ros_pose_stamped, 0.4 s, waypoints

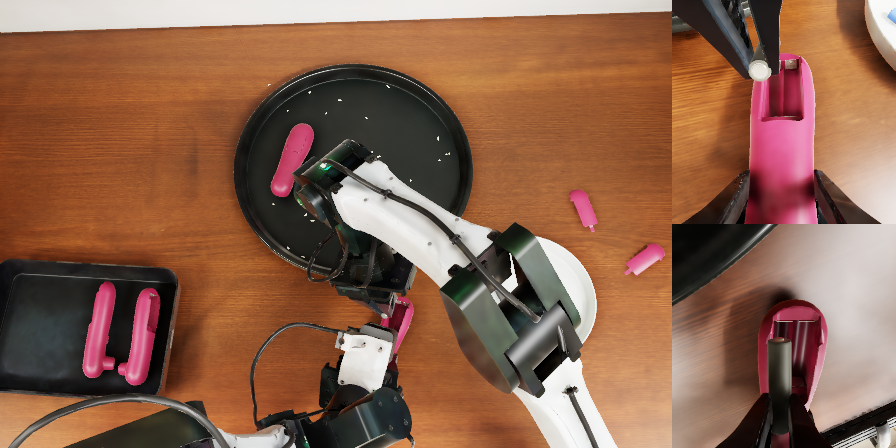R 256 -2 53, -38 -21 -90, -23 -92 31, 9. L 190 4 32, 69 -36 -64, -32 -93 18, 31. Camera 29 37 925, 37 3 -93, 0 -100 -3
right_pose: {position: {x: 0.2565, y: -0.0024, z: 0.0532}, orientation: {x: 0.964, y: -0.143, z: -0.178, w: 0.135}}
right_gripper: {position: 0.0092}
left_pose: {position: {x: 0.1902, y: 0.0043, z: 0.0322}, orientation: {x: 0.897, y: -0.113, z: 0.400, w: 0.148}}
left_gripper: {position: 0.0307}

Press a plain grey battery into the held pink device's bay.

right_pose: {position: {x: 0.2564, y: -0.0024, z: 0.0528}, orientation: {x: 0.964, y: -0.143, z: -0.178, w: 0.135}}
right_gripper: {position: 0.0000}
left_pose: {position: {x: 0.1884, y: 0.0041, z: 0.0284}, orientation: {x: 0.903, y: -0.092, z: 0.388, w: 0.158}}
left_gripper: {position: 0.0175}
